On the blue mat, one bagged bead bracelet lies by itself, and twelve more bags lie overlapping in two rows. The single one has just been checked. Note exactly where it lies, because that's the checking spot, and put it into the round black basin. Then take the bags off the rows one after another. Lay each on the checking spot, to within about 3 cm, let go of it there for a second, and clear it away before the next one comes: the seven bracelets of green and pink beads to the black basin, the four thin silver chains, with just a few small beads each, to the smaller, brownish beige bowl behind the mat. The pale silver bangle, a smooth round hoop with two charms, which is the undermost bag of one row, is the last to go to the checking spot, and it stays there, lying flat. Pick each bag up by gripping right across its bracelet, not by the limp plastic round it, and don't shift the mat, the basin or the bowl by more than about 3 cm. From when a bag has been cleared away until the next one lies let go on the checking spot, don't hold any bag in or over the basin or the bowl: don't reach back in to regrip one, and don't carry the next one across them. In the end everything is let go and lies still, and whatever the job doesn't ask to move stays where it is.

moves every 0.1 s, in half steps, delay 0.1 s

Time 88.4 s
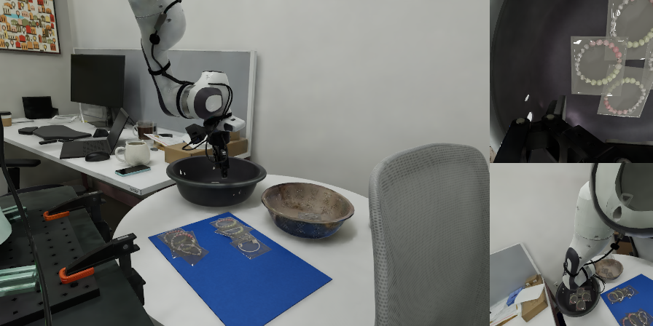C518 R481592491508599511472492596088e428456408

R461388356491566514500
R460446329491572514500
R459490313493574515500
R461526310495576511500
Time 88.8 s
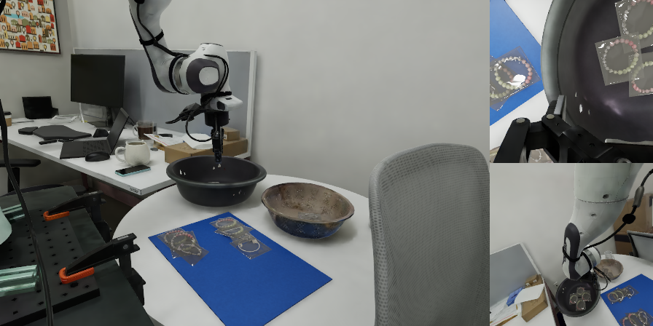C518 R479578475506600506501494600088e422439401

R462544315496576509500
R464554322497576507500
R464556331499574506500
R468554335499570506500
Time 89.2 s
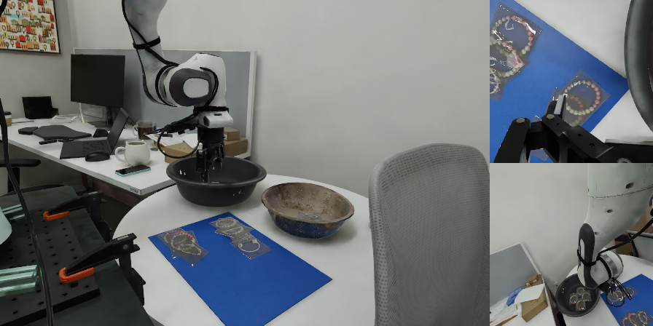C518 R476589446503600501540498592088e423435397

R471556339500566504500
R472558346502560505500
R474560351502556505500
R477556370500542504500
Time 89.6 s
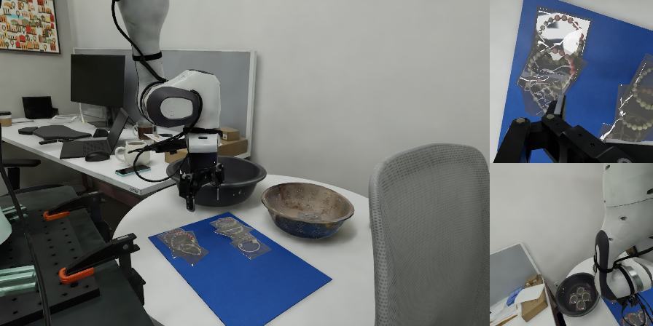C518 R473599423501600500564499577088e430436395

R482550386501528503500
R486536416501516503500
R487524439502508501500
R488510464502506501500
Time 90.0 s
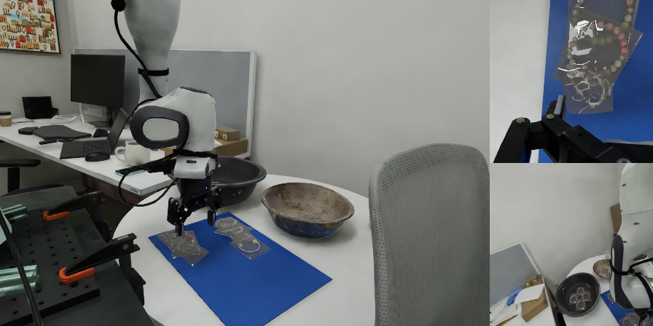C518 R471607408500600500572500570088e439440391

R489500482
R489494490
R492492494
R493492492
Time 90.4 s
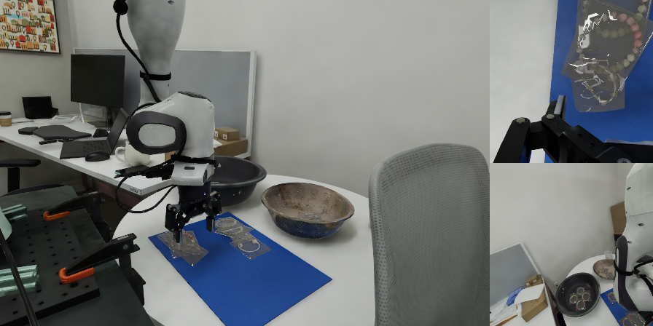C518 R471607407500600500572500569088e442441390

R493494490
R496492494
R497492497
R500492500
